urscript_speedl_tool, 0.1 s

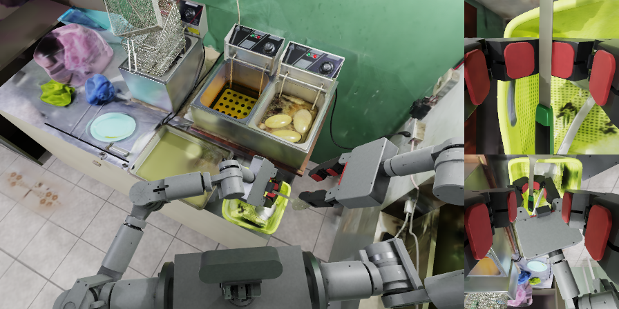R 249 840 322, -38 91 19, -47 -1 -88, 74. L 182 1140 411, 46 88 13, -44 34 -83, 1. Camera 1239, -1 88 47, 100 2 0

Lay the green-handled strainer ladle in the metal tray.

speedl(in_tool([0.000, 0.000, 0.000, 0.00, 0.00, 0.00]), a=5) # right
rq_move(87) # right
speedl(in_tool([0.022, -0.063, -0.152, 0.08, -0.05, 0.08]), a=5) # left
rq_move(255) # left
